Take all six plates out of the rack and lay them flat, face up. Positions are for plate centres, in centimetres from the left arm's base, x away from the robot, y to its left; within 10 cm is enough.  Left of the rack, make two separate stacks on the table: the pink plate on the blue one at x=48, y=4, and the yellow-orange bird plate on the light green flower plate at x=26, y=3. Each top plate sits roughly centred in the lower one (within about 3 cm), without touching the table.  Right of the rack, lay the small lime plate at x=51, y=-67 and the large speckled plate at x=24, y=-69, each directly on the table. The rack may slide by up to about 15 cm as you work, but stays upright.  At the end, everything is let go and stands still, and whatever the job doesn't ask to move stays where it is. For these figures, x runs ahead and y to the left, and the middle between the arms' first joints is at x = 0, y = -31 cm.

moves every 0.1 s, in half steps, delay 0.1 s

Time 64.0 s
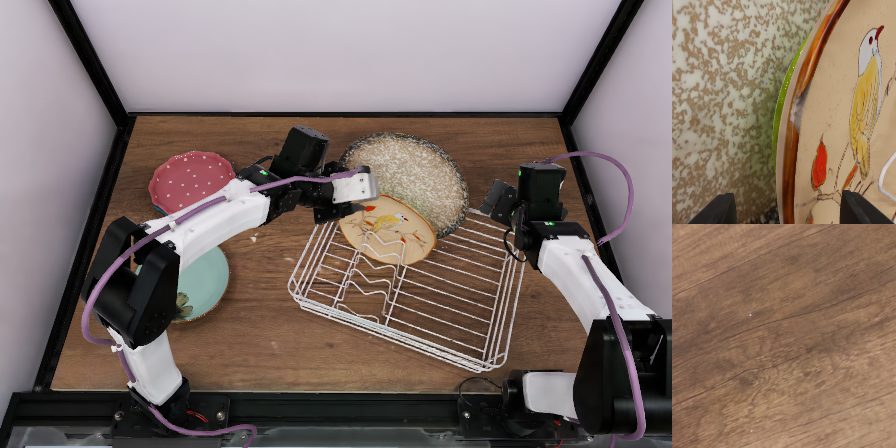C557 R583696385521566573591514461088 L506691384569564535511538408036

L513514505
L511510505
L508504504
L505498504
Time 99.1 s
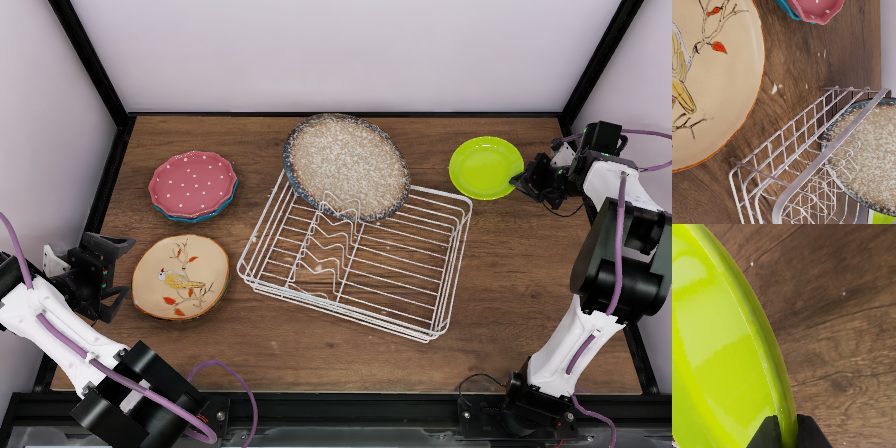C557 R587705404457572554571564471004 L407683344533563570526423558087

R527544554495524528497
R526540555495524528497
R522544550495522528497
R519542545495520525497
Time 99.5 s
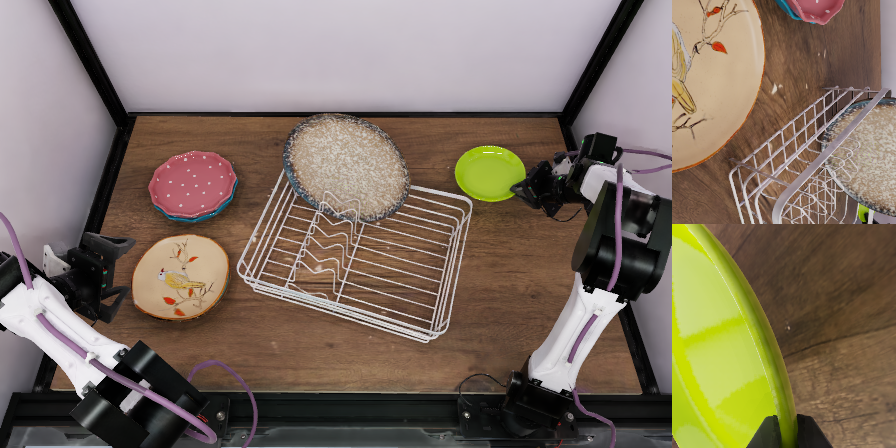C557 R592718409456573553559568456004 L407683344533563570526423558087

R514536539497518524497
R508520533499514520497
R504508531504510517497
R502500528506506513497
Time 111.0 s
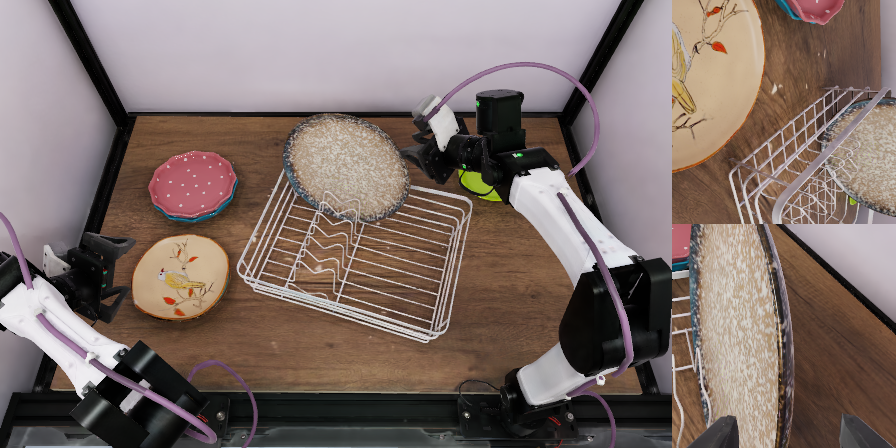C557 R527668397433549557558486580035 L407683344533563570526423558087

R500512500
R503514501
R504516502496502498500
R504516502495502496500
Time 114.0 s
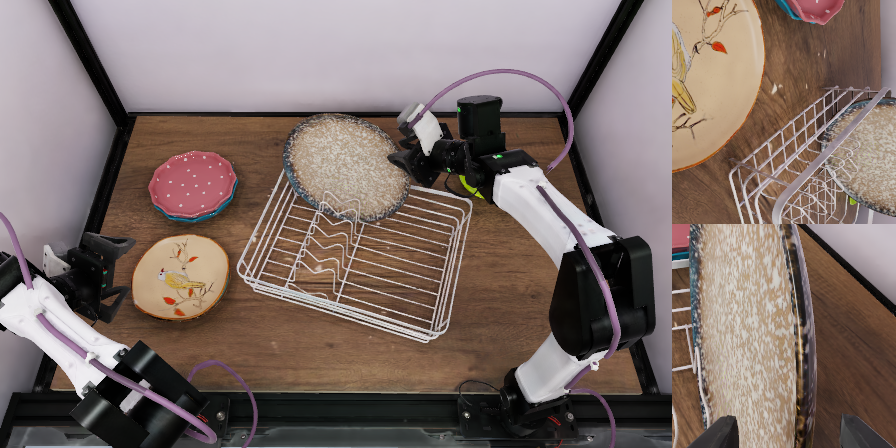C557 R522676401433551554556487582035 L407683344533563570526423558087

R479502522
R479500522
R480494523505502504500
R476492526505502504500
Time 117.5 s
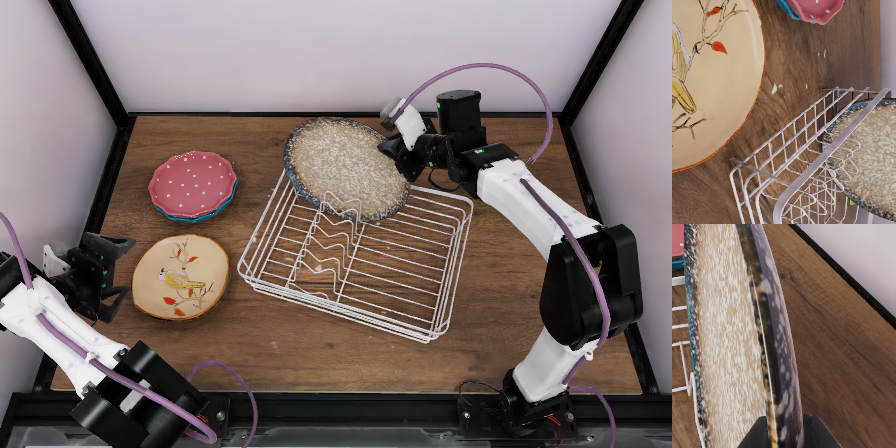C557 R516675403435552556557484581009 L407683344533563570526423558087

R498352511539496515492
R492356513541494518492
R492344517541494518492
R492344517541494518492
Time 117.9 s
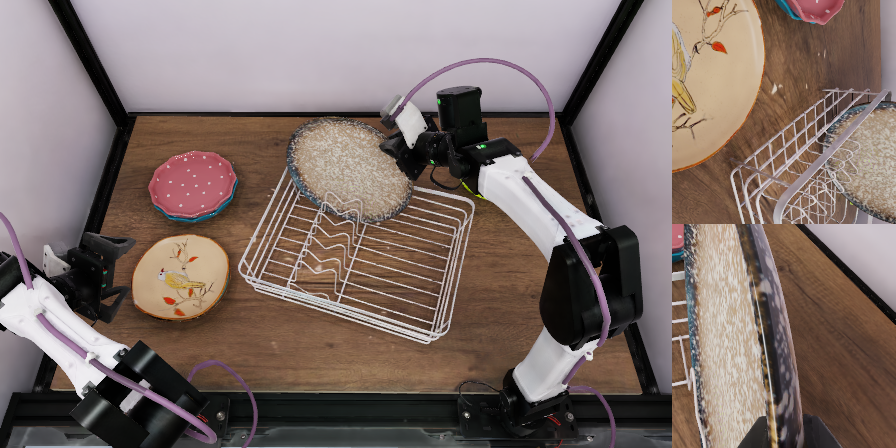C557 R517674403437554555557484581009 L407683344533563570526423558087

R491346516541492518492
R488350518543492521492
R485352517543492524492
R484354518543492524492
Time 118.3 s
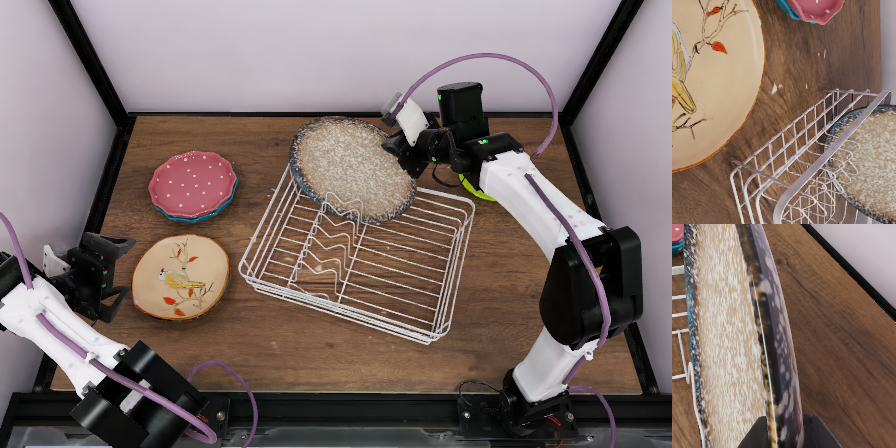C557 R518673403439557555557483581009 L407683344533563570526423558087

R484352518543492524492
R484356518543492524492
R486350522542492522492
R487350521538492520492
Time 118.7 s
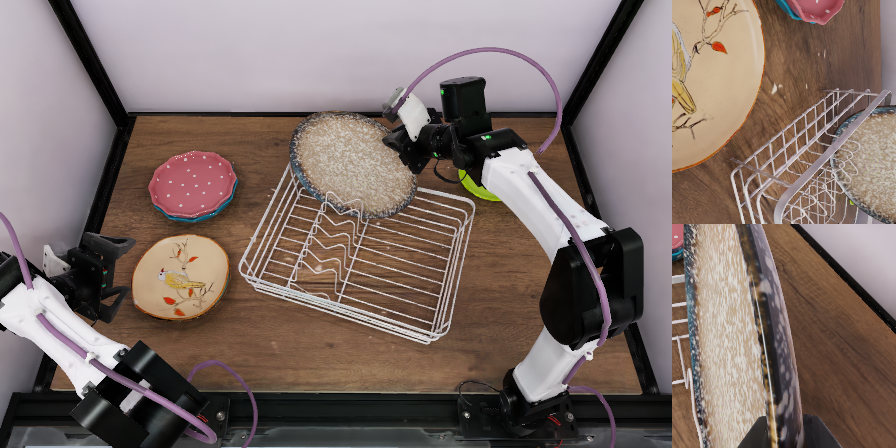C557 R518670404438555556557483580009 L407683344533563570526423558087

R491356523532494515492
R493370514527496511492
R491392504520496508492
R488436501513494505492
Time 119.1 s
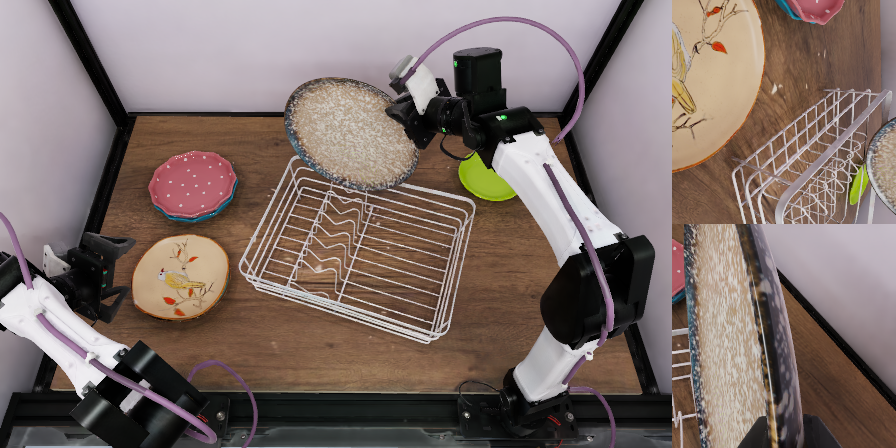C557 R518652406435546560558478579009 L407683344533563570526423558087

R486470500508494504492
R486488505508494504492
R486488507511494505492
R485480513513494505492
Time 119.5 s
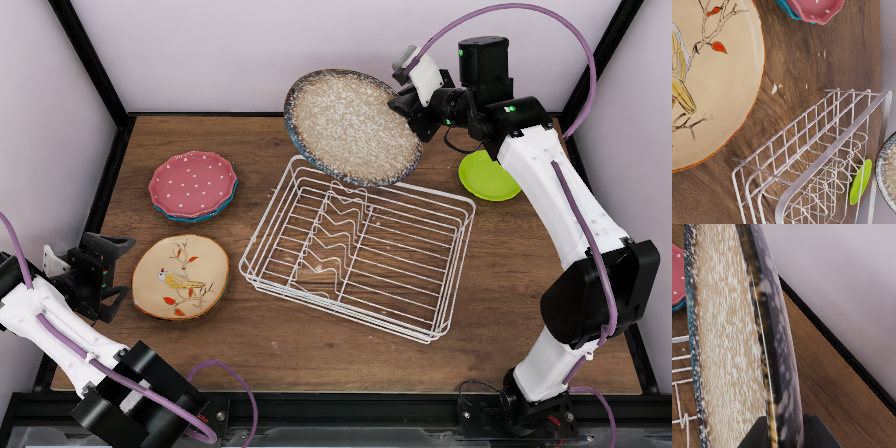C557 R519649404436548559558479579009 L407683344533563570526423558087

R484474516517494508492
R484472516517494508492
R485472517517496508492
R488474518516496506492
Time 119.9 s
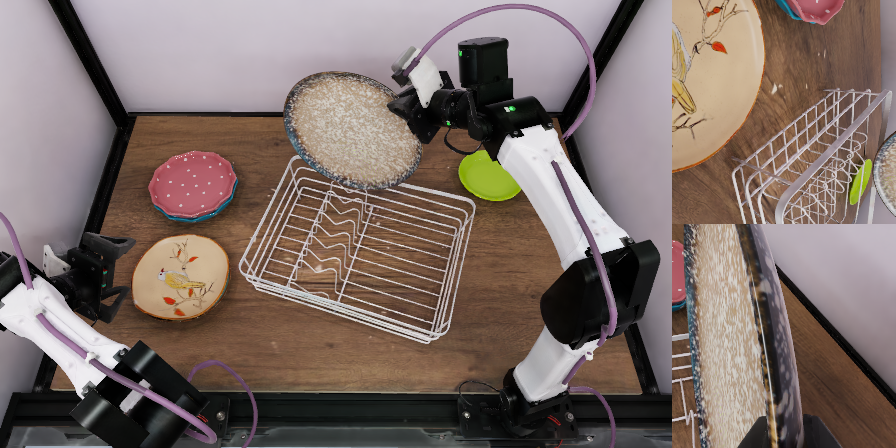C557 R518649404435548558557480580009 L407683344533563570526423558087

R491476518516498506492
R494482519515500504492
R495482518514500503492
R497484517512502504492
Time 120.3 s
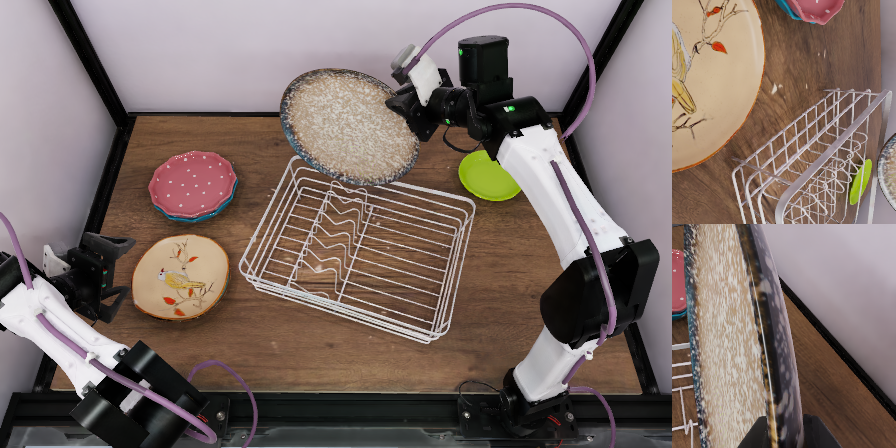C557 R518648404433546559556479580009 L407683344533563570526423558087

R497484514511502502492
R499484513511502502492
R499482513511502502492
R499482513511502502492
R499482513511502502492
R499482513511502502492
R499482513511502502492
R499482513511502502492
R499480513512502504492
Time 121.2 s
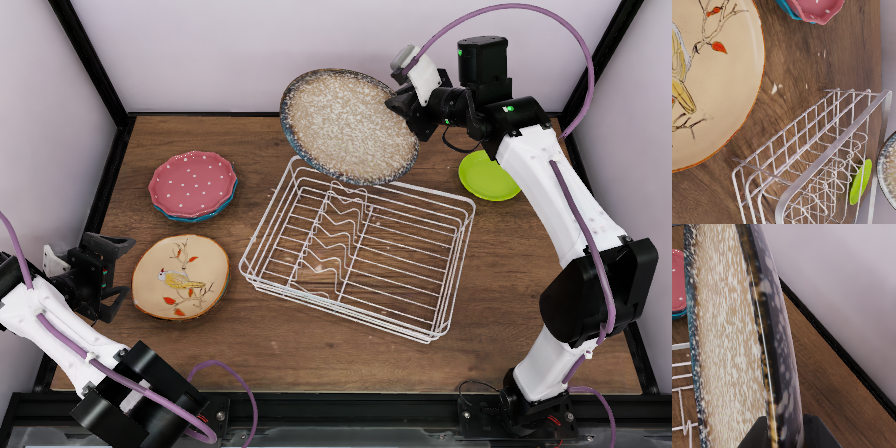C557 R517649405433546558556479580009 L407683344533563570526423558087

R499480513512502504492
R499478513512502504492
R499474513514502503492
R497470514514502503492
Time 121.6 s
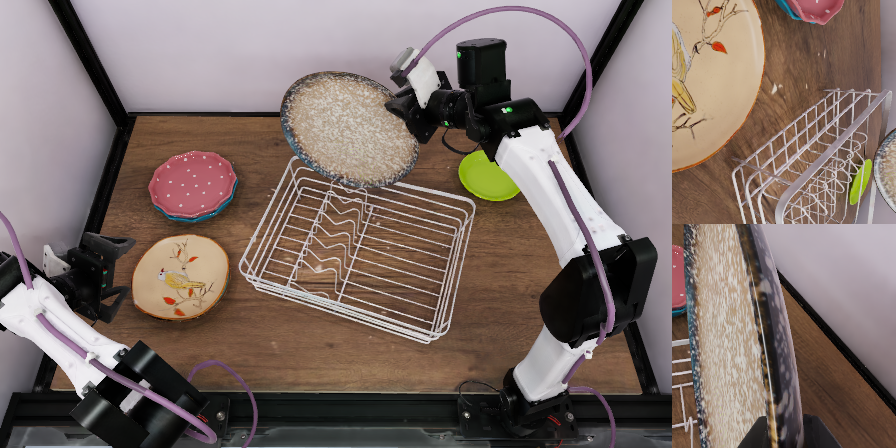C557 R518650405433547558556480580009 L407683344533563570526423558087

R497470514515500504492
R496470512515500504492
R495468511513500505492
R495468511513500505492
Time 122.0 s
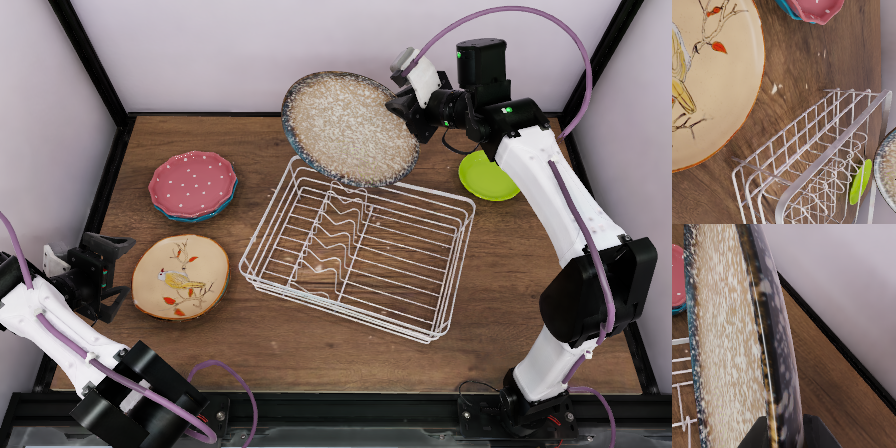C557 R518650405434547559556479580009 L407683344533563570526423558087

R508470502512504511492
R523470494510508515492
R546474476506518527492
R566466455502524535492
R558446458508520533492
R560430457513522537492
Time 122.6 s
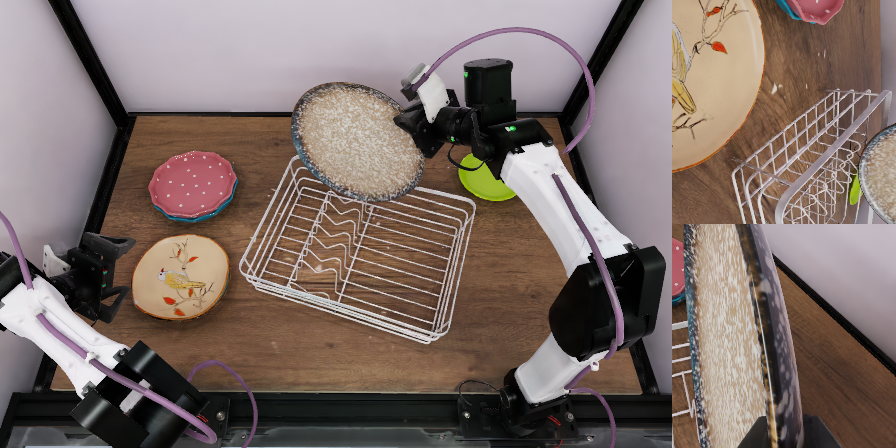C557 R524657402436547561564488576009 L407683344533563570526423558087

R554438458513520540492
R549454462511518538492
R552464455505518540492
R557466456507520542492
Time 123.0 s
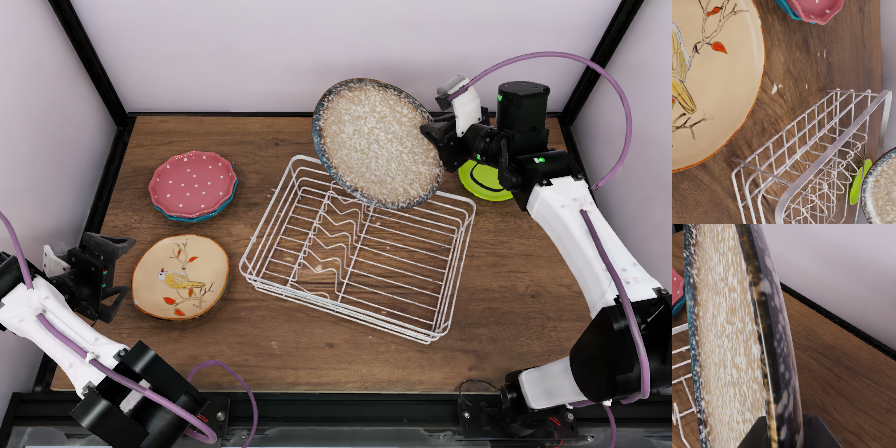C557 R534656395440541569574497567009 L407683344533563570526423558087

R551462461508518540492
R554462456509520542492
R553462457509520542492
R546462461513516540492
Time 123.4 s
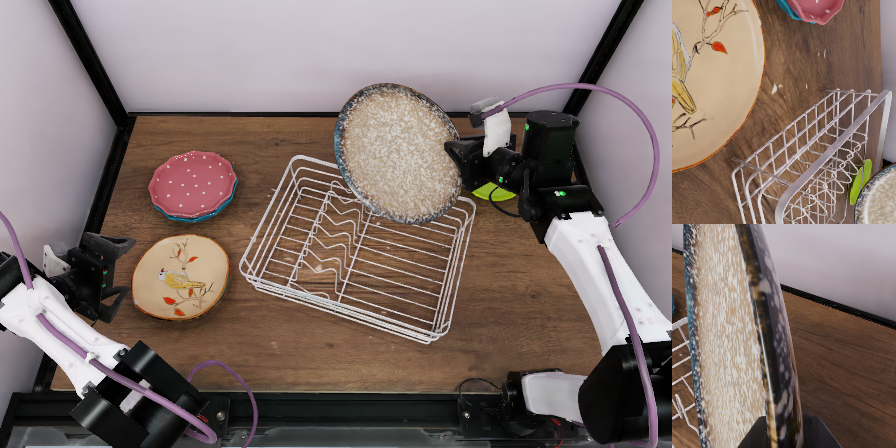C557 R544659388445537575583510555009 L407683344533563570526423558087

R551470458510516539492
R554474458508518540492
R549478462509516538492
R552482460507518539492
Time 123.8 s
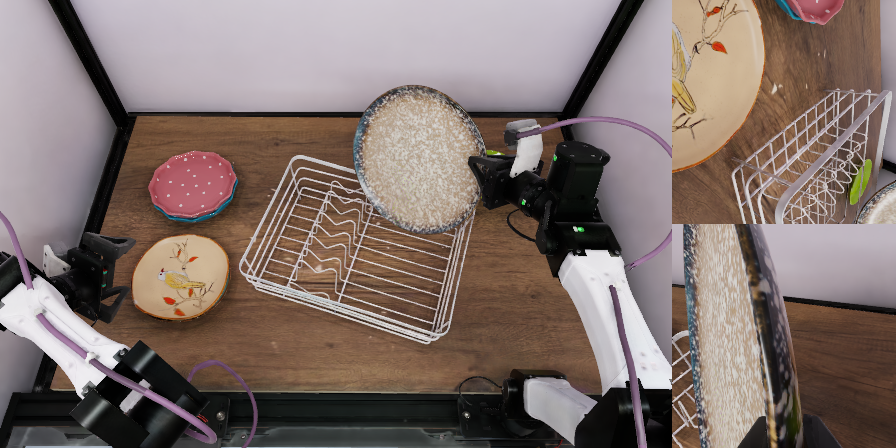C557 R554661381451531581587524543009 L407683344533563570526423558087

R554486458505518540492
R549486462506514537492
R552490460503516537492
R552496460503516537492
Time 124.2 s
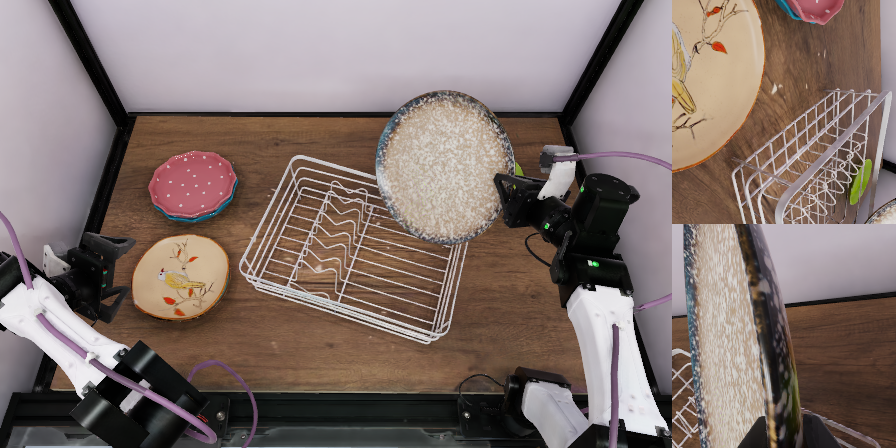C557 R565663374458526587588537530009 L407683344533563570526423558087

R545500462502512535492
R548508460499514537492
R550512459497514538492
R545516462496510537492
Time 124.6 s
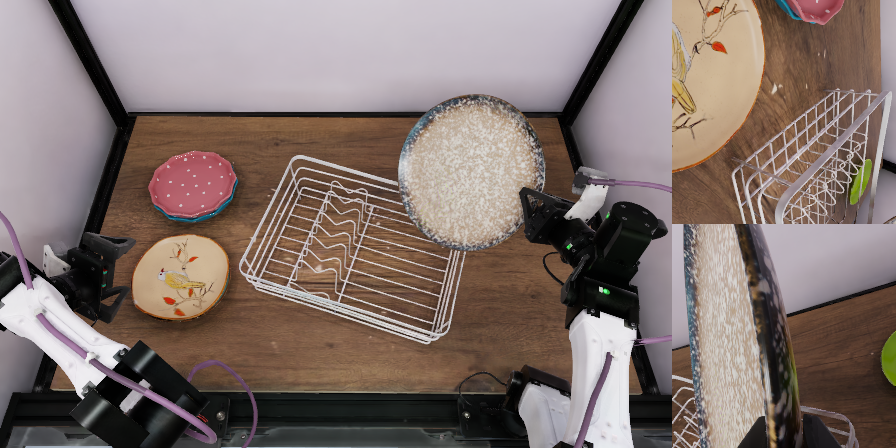C557 R575665368467522592585549519009 L407683344533563570526423558087

R548524457494512538492
R548532457491512540492
R540538459489508541492
R541546457486510543492
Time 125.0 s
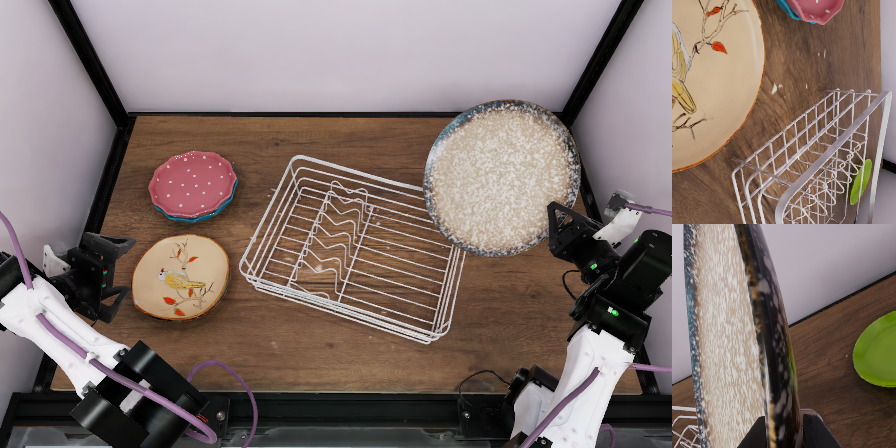C557 R586666362477518596581559508009 L407683344533563570526423558087

R540554456482508548492
R533560456482506551492
R533572456479506555492
R533582456479506558492
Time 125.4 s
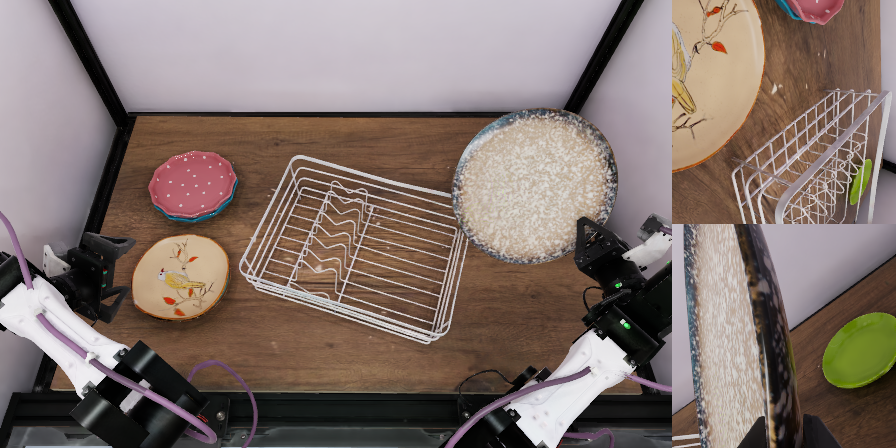C557 R597668355489517598575566497009 L407683344533563570526423558087

R523586460480504560492
R520590458481504564492
R514590457483504565492
R500582461488500564492
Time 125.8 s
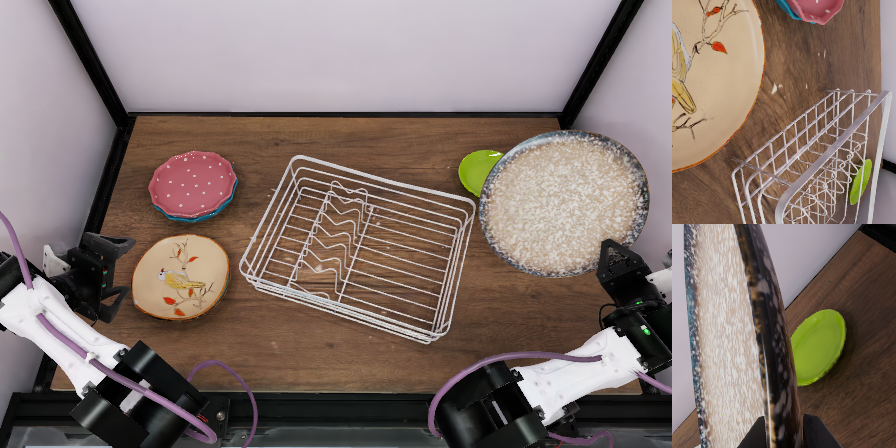C557 R608677349501524597565574481009 L407683344533563570526423558087

R487586467491498564492
R476582475497496563492
R469582480498496562492
R459598487496498565492
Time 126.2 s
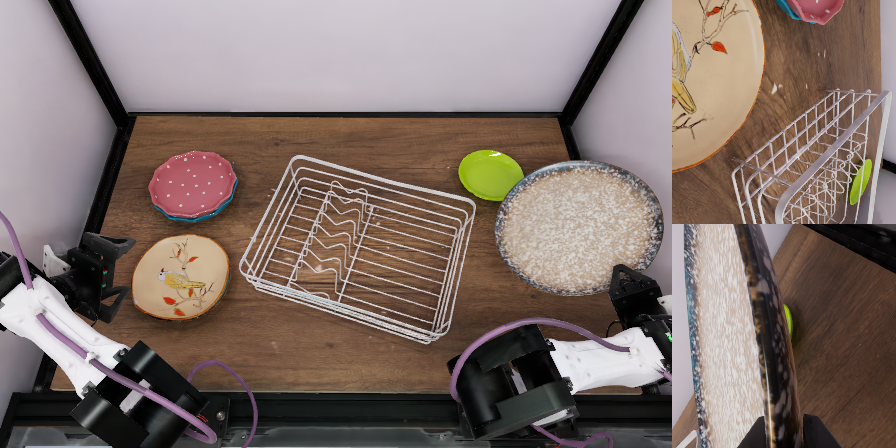C557 R615687344506533594554578469009 L407683344533563570526423558087

R449612493496498568492
R440618500496498565492
R440592504501496562492
R437584511502494559492
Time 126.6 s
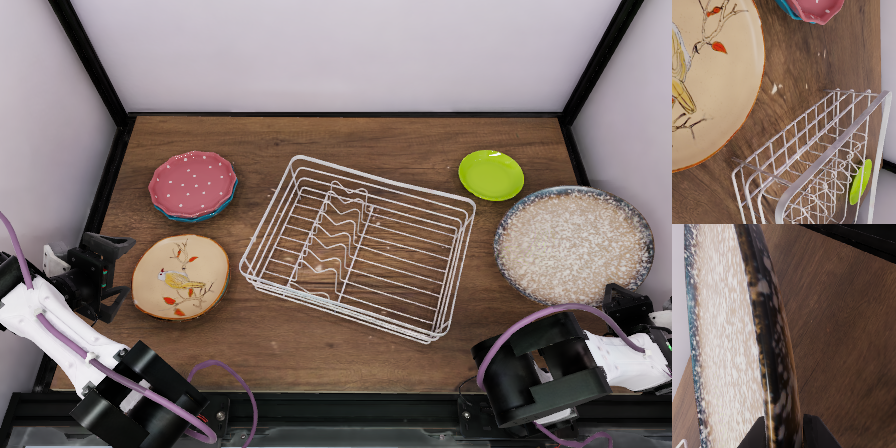C557 R617702341508542591543581459009 L407683344533563570526423558087

R437580518504492555492
R433590522505492557492
R429574517504492555492
R432568510504492553492
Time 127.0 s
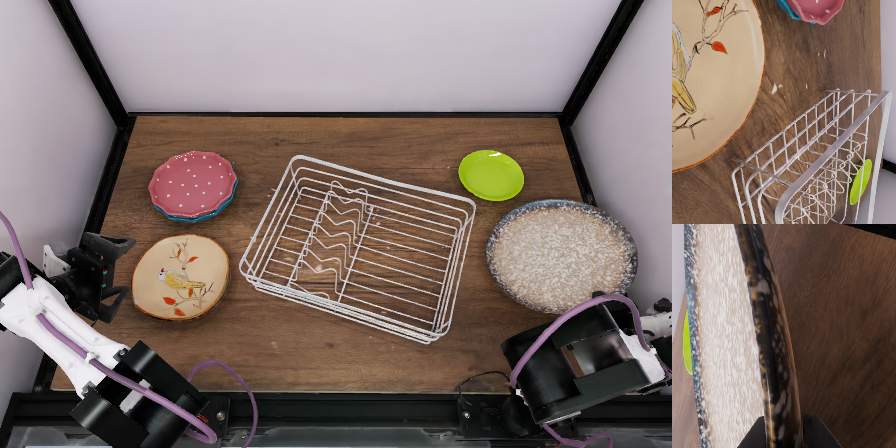C557 R616714343505546588535582455009 L407683344533563570526423558087

R438552508507492546492
R441552509510490544492
R431546506509490545492
R427542503509490542492
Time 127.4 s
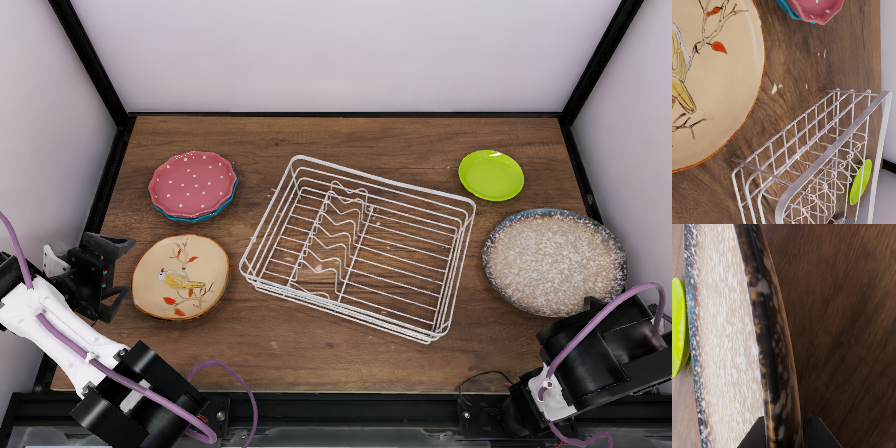C557 R617721344505548587530583453009 L407683344533563570526423558087

R428538501509488538492
R427542499508488536492
R427542496505488535492
R425542493504488534492
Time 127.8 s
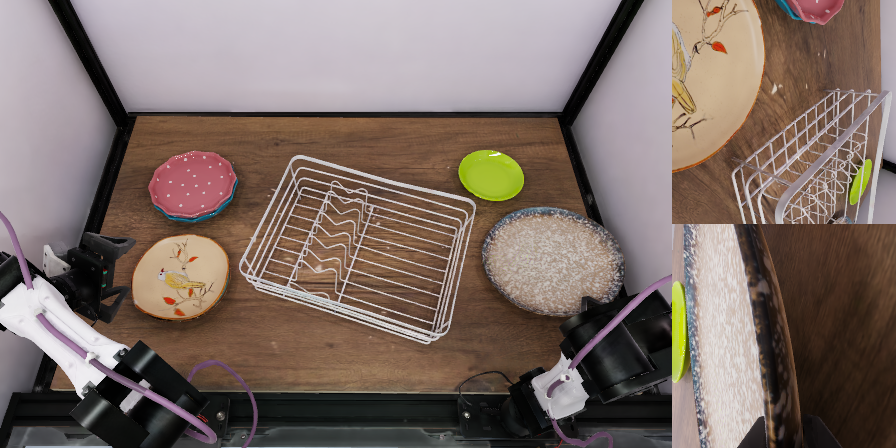C557 R617723346504546589527585455009 L407683344533563570526423558087

R427544492501486533492
R426548490501486533492
R426552490498488533492
R426548487497488531492
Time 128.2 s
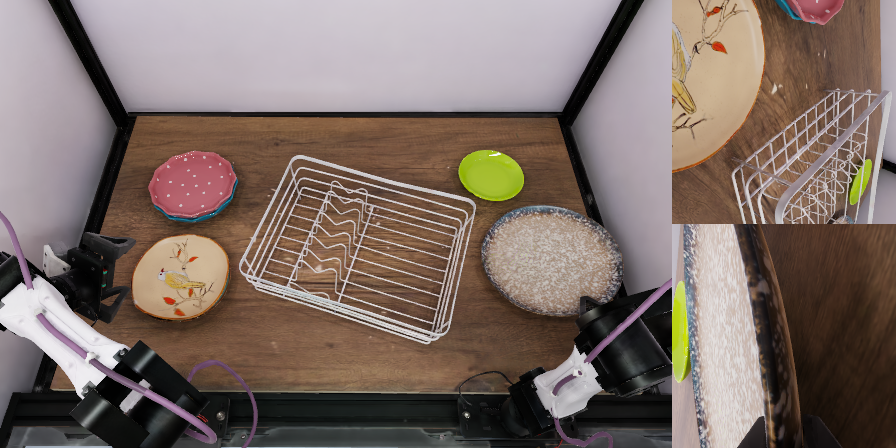C557 R617724346502543590527587458009 L407683344533563570526423558087

R425544486496490529492
R427540485495488528492
R425540483493488529492
R425542483493488529492
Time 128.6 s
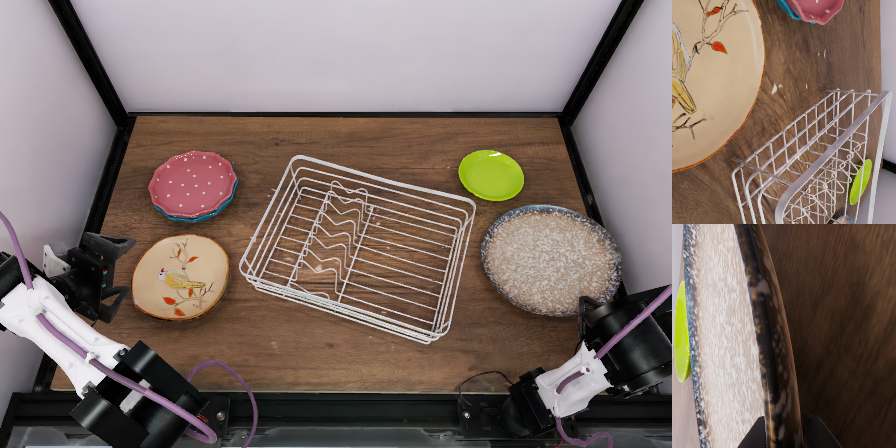C557 R617725347502542591526587459009 L407683344533563570526423558087

R425542483493488529492
R427540485493490529492
R434536485494490526492
R451526488495492521492
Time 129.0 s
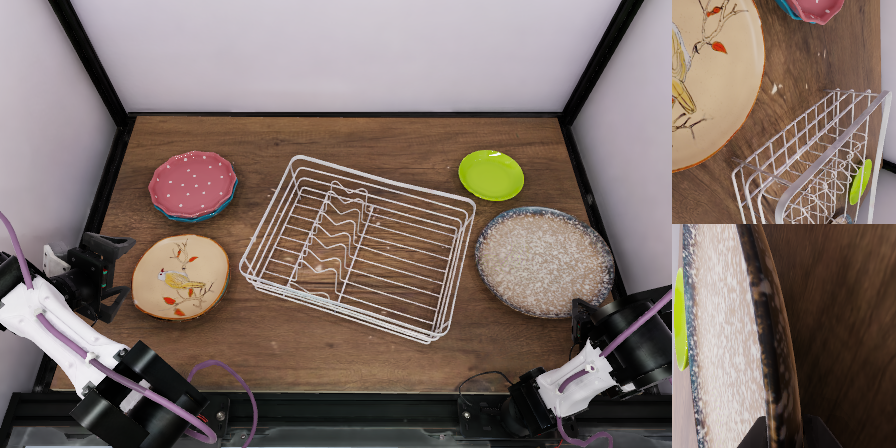C557 R613727346498542591523588459009 L407683344533563570526423558087

R468518493494494516492
R479512495493498512492
R487510495493500512492
R489510495494502509492
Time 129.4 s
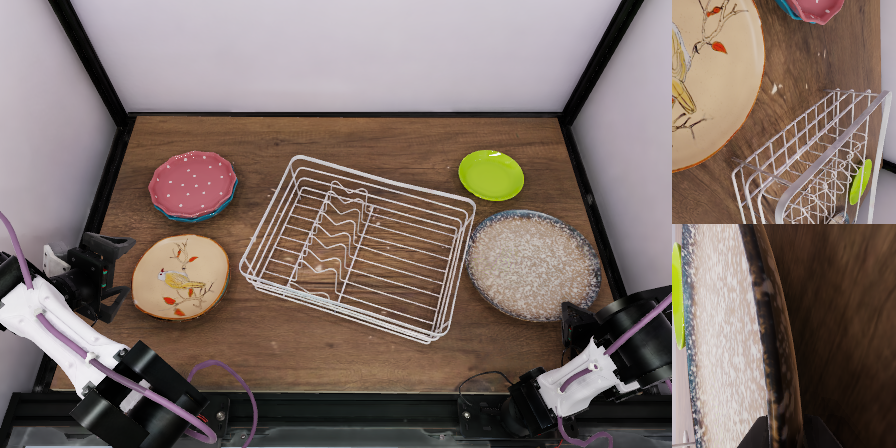C557 R609729345493542590521589460009 L407683344533563570526423558087

R492508496494502509492
R498506497495504506492
R499506496495504506492
R501504497495504506492
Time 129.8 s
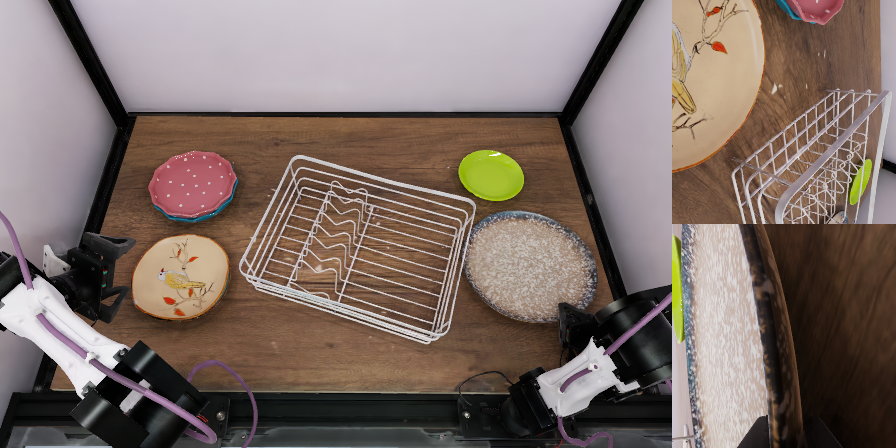C557 R607729345492543590520589459009 L407683344533563570526423558087

R502504496496504505492
R503504498497504502492
R503504498
R503504498
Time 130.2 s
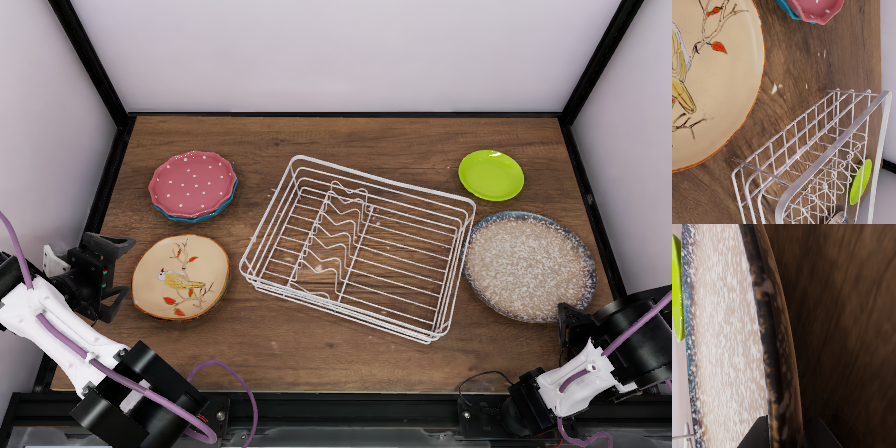C557 R607729345491543590519589459009 L407683344533563570526423558087

R503504498
R504504499
R504504499
R504504499
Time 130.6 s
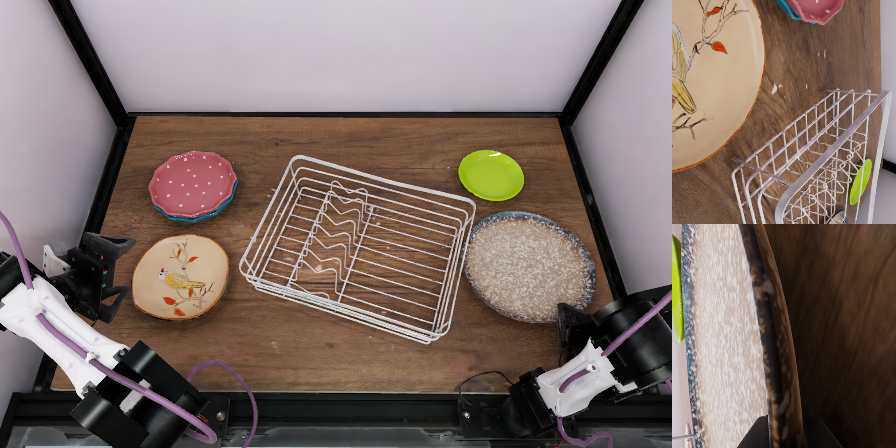C557 R607730345491543590518589459009 L407683344533563570526423558087

R503506498493504500524
R502510496490506500524
R503510493486506500521
R504520488480510499500
R506516469484508501500
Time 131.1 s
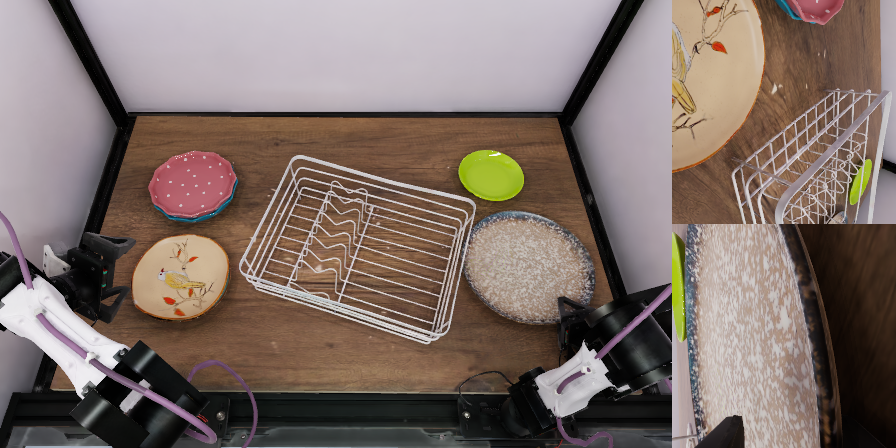C557 R607729346492544589519589458031 L407683344533563570526423558087

R506508452488508503500
R505502433493504505500
R502498421493502505500
R490476439499494506500
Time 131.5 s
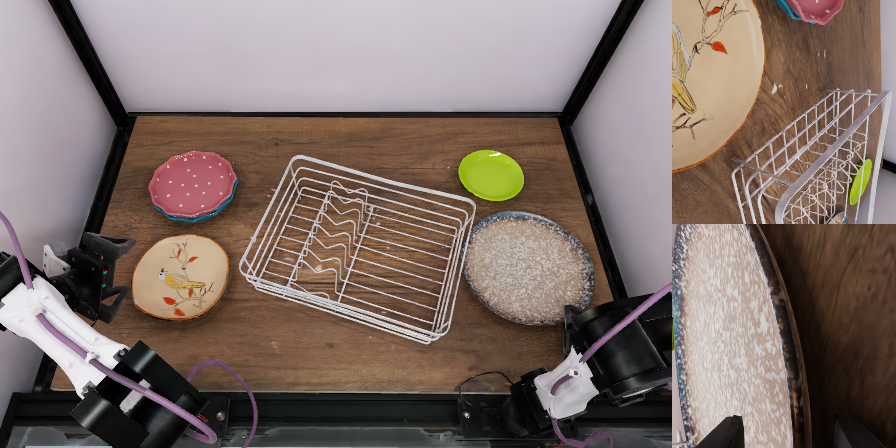C557 R610729340498548588518586453031 L407683344533563570526423558087

R473454460503488508500
R457416493508486509500
R451382517510488508500
R451354531512494507540
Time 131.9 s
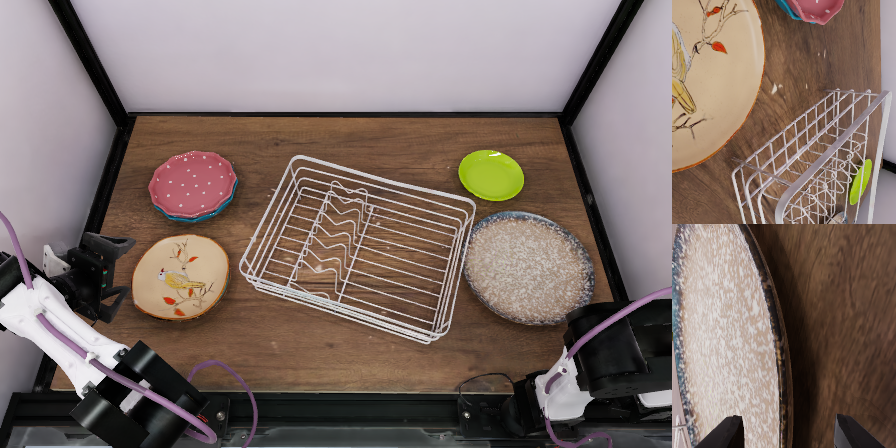C557 R610723333497551586520585451031 L407683344533563570526423558087

R449342539512496514540
R452358535510500525540
R455378530507504532518
R466426518505504533513
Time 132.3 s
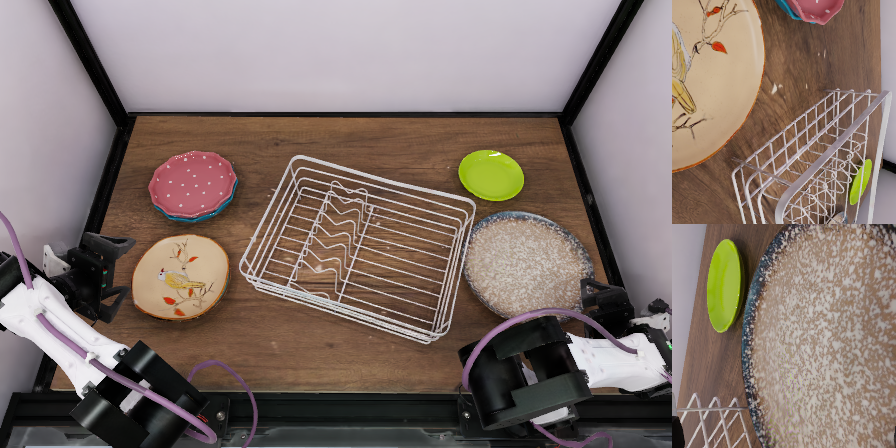C557 R606700339497548588531584455080 L407683344533563570526423558087

R478462507503506529500
R488488501501506526500
R494492499502504518500
R498490501503502512500
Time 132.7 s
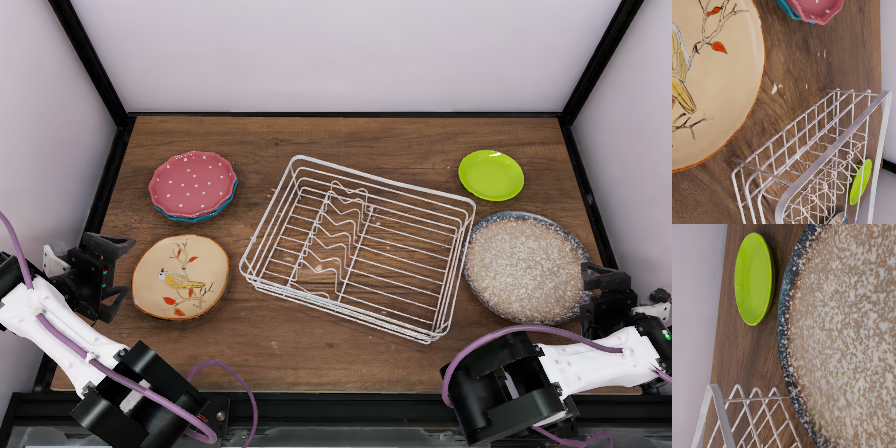C557 R603694340495547588523586455087 L407683344533563570526423558087

R498490501504500509500
R499488503505500507500
R501488502
R499490503
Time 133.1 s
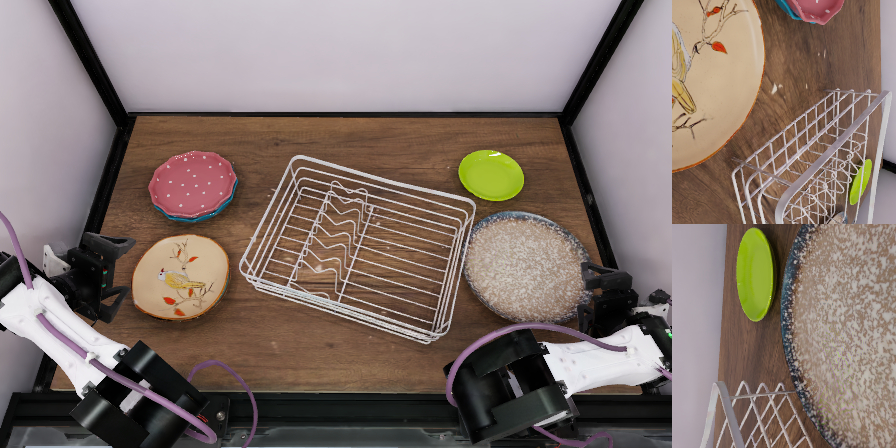C557 R602694340493547588519587455087 L407683344533563570526423558087

R500494500
hold
hold
hold
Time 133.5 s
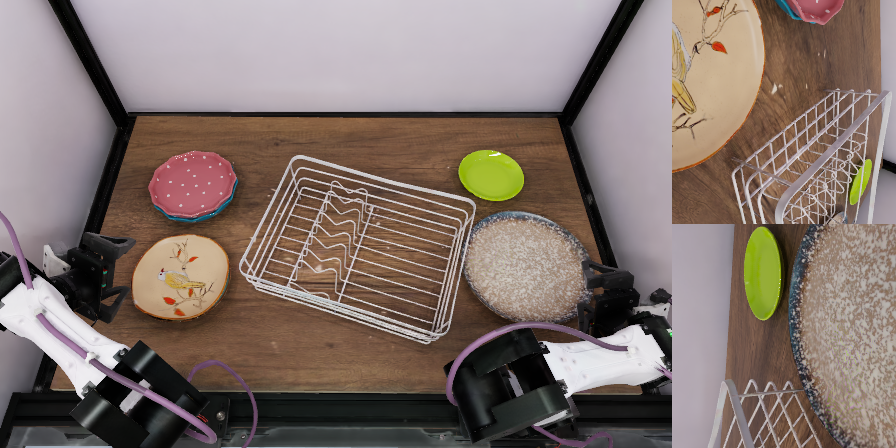C557 R602693340492545589518588456087 L407683344533563570526423558087

hold
hold
hold
hold
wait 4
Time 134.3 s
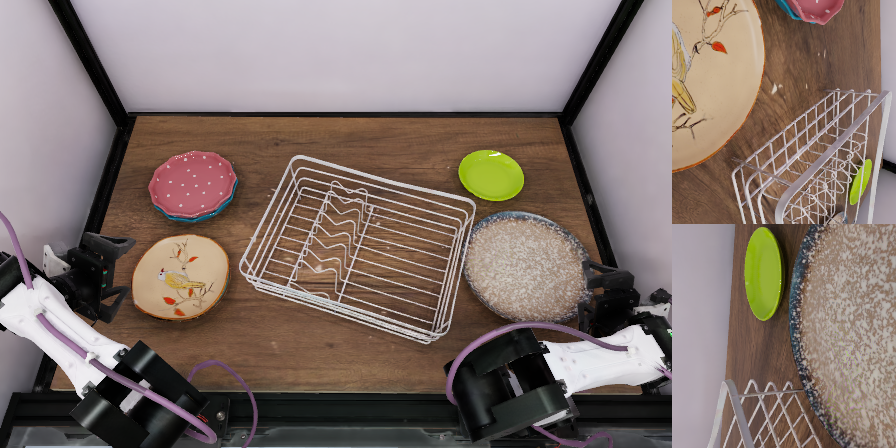C557 R602693340493545589518588457087 L407683344533563570526423558087

hold
hold
hold
hold
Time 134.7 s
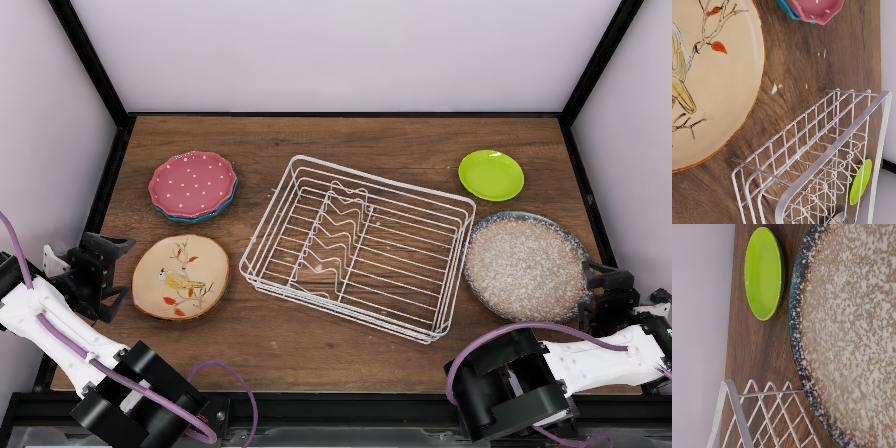C557 R602693340493545589518588457087 L407683344533563570526423558087

done
